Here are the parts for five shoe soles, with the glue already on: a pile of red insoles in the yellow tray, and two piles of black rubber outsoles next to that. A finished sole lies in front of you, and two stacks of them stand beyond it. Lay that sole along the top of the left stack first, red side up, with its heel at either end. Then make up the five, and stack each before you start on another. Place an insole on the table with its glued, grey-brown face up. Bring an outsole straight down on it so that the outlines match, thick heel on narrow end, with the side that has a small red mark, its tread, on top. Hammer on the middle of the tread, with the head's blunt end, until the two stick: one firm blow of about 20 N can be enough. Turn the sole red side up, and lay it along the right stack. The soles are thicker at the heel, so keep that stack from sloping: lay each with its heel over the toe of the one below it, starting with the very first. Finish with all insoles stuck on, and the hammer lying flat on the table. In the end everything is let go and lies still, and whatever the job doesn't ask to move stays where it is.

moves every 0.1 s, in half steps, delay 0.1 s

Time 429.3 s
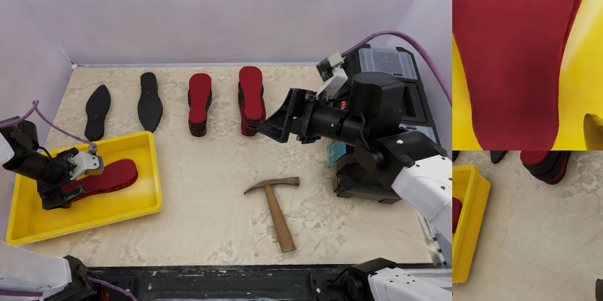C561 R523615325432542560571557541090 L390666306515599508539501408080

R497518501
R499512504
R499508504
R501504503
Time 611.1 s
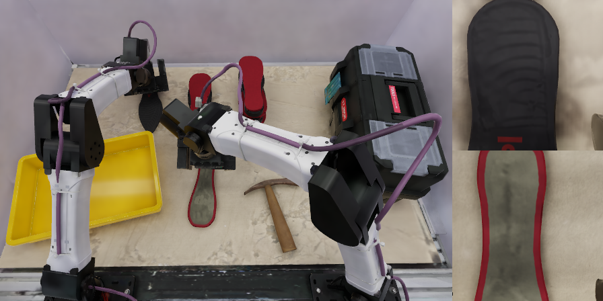C561 R491655318501593536600500499090 L432666401487572568598501518089

R575502480506482500500 L499516496
R564502487509480505500 L498516495
R570506483511478506500 L498518493
R550504490509482505500 L498516493
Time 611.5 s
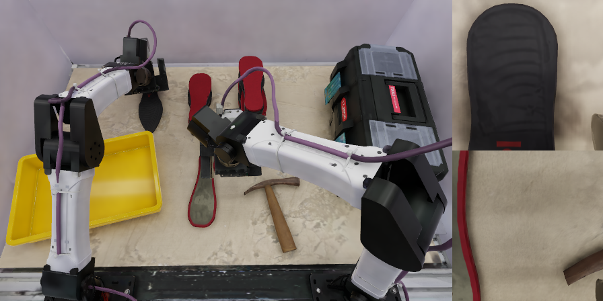C561 R505654313500593538600497506090 L432667401487572568598501518089

R548502492511480506500 L499510496
R548504492511478506500 L500504500
R564512483509478505500
R553508487507482505500
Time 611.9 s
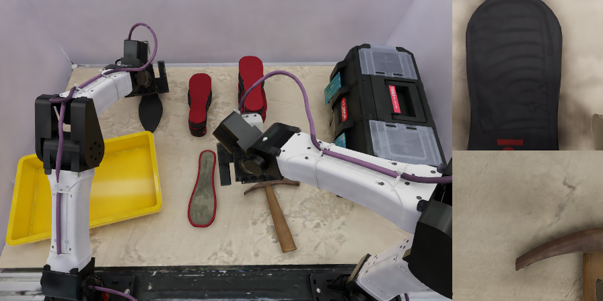C561 R516652309497591541599498513090 L432668401487572568598501518089

R536504494509482505500
R525508496507484505500
R525516494503484503500
R523516495503488503500
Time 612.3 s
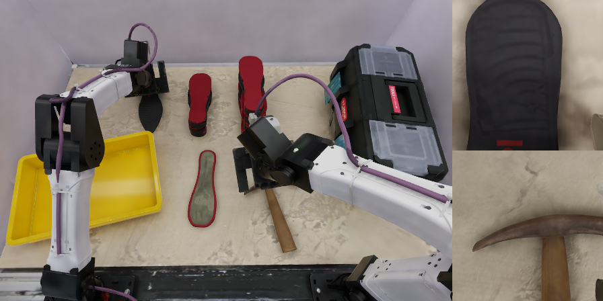C561 R523651307493590544598499518090 L432668401487572568598501518089

R517514500503488503500
R511514498503490503500
R504514501501492503500
R504514501501492503500
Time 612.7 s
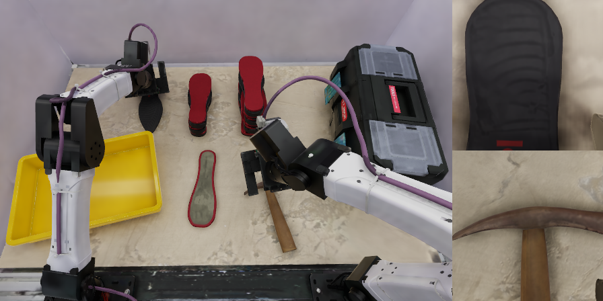C561 R527650306491589545598499521090 L432668401487572568598501518089

R506516500501492503500
R510516497501492503500
R509514499501494503500
R501514503502494505500
